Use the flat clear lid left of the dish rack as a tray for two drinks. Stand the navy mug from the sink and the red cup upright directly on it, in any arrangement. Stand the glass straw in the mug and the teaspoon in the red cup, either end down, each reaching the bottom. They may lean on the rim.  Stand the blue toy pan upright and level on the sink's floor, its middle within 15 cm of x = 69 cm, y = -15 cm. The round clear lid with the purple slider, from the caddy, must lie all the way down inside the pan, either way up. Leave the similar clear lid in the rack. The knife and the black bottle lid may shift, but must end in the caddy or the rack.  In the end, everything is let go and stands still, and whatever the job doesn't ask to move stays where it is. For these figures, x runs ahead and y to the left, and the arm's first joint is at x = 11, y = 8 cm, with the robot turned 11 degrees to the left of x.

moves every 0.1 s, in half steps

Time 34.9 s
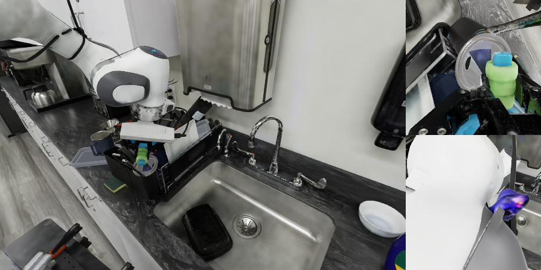C531 R445600384471595510406473481034e397477298

R504358496499500492490
R503336492497502486490
R526352480493506481490
R550374470493512481490
R598426453493518485490
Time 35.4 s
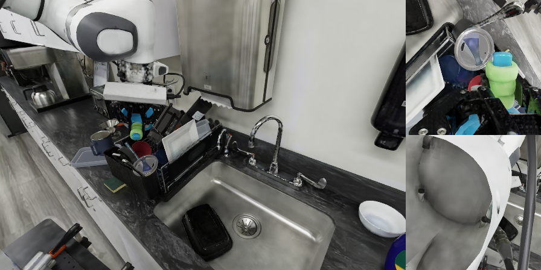C531 R449574381479597509403481485034e391477285

R636468444493524489490
R663500438490526493490
R673516436490526493490
R671534436488524495490
R665548438488520495490
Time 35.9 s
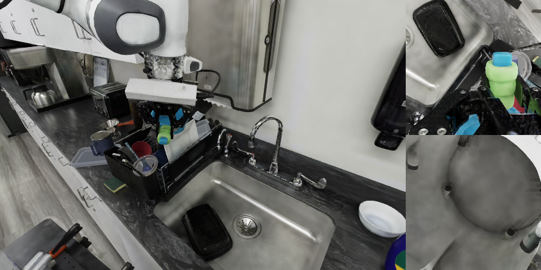C531 R472571368485598510401485502034e393477285

R653574433490518493490
R648592428491516491490
R640610420491514491490
R634616415493514491490
R630620415495514492490
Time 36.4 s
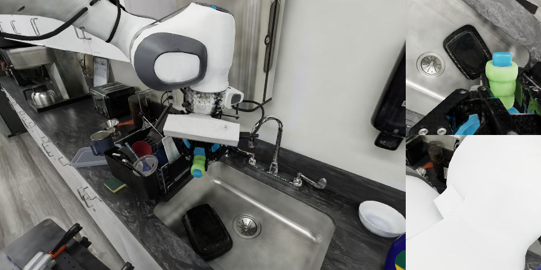C531 R497588348489599507402488517034e403478296

R628620417496514494490
R628622417496514494490
R632622415495514492490
R632626417495514492490
R630630421495514492490
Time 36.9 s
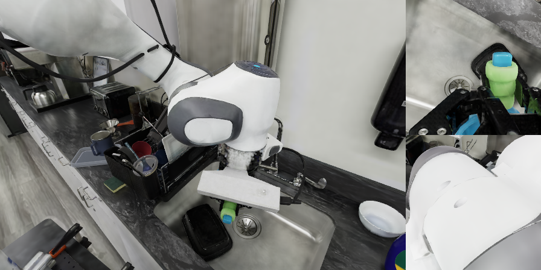C531 R514608330492599507405491528034e417484308

R619642430495512492490
R608652442493510491490
R591670460492506493490
R578682474494504494490
R565692483496502494490
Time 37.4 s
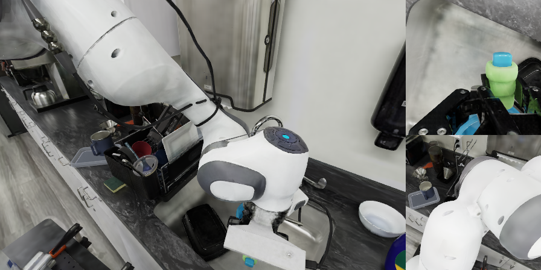C531 R527634319494600505407493536034e436497318

R557698486496502494490
R549698490496500494490
R544694495498500494490
R540670499
R536646501
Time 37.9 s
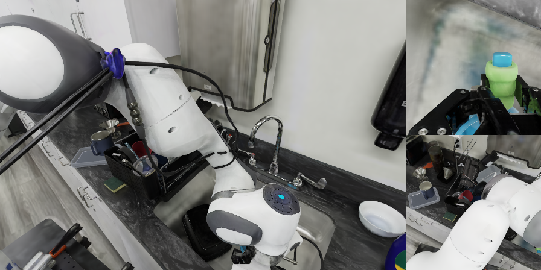C531 R529666317495600504408494539034e452516322

R534614502498496494490
R532590502500496494490
R528568504500496494490
R526554504500496494490
R522540502500496494490
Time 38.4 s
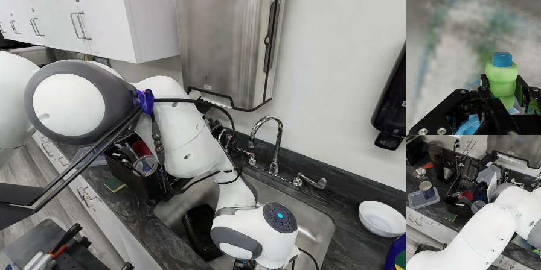C531 R531678317495600503408494539034e457526323

R520530501500496494490
R518526499500498494490
R516522499500498494490
R514522499
R510522499
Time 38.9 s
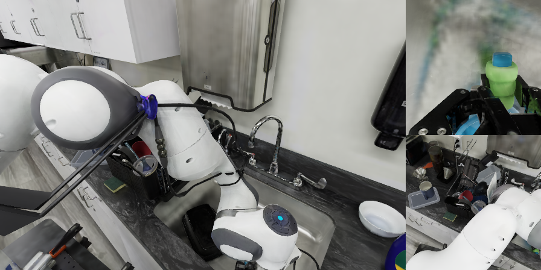C531 R533679318496600504408495538034e458528323

R508516499
R506510500
R504506500
R502504500
hold
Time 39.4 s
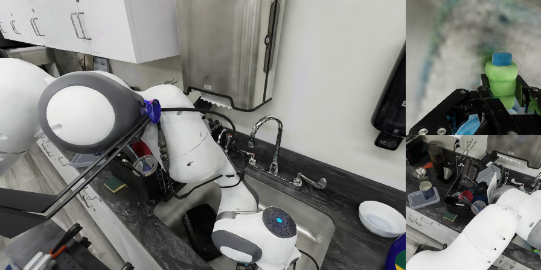C531 R533681317497600504407496537034e459530323

hold
R500500500500500500521
R500500500500500500521
R500500500500500500521
R498498500500500500514
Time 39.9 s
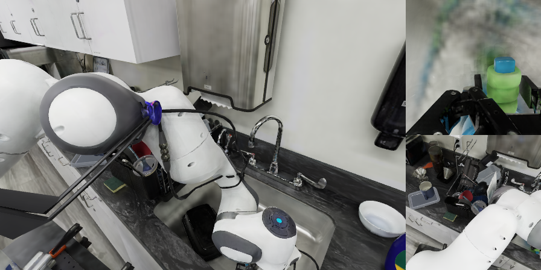C531 R534682318498600503407496537053e459530323

R498496500500500502505
R498492500
R498492500
R496492500
R494494500
R494494500
R494494500
R494494500
